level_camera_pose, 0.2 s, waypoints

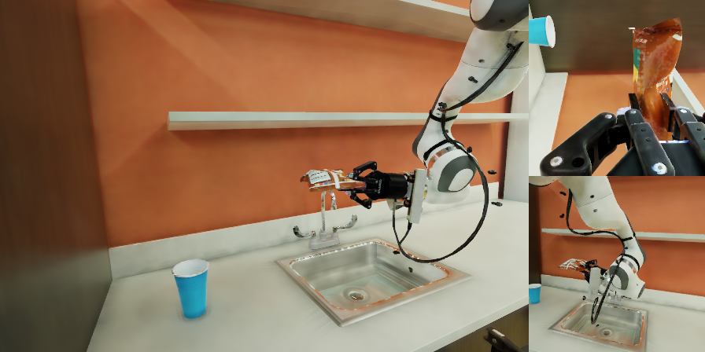R 207 122 697, -99 -11 -8, 11 -99 -2, 21. Camera 421, -1 13 99, 100 5 0
R552531424401489492511401498021

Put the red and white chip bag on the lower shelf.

R556514427402491520509400499021
